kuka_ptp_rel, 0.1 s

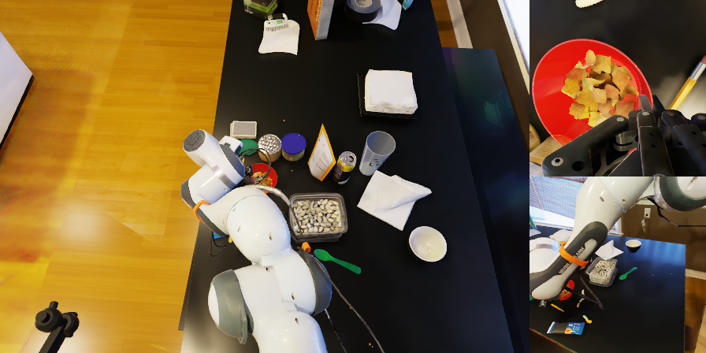R joints 24 67 15 -62 -40 122 22, 670 358 43, 18 -29 -94, -50 80 -34, 4. Camera 183 132 1138, 44 13 -89, 29 -96 0

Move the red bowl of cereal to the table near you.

PTP_REL {A1 -0.21, A2 -1.23, A3 0.21, A4 -1.11, A5 0.19, A6 -0.27, A7 0.13}
GRIP(0.2)
